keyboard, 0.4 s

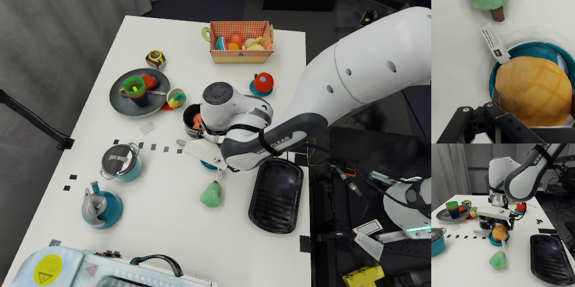R 4 784 339, 0 100 -1, -90 0 44, 73. Camera 832, 0 90 44, 100 0 0

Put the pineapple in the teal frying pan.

> r1 z15
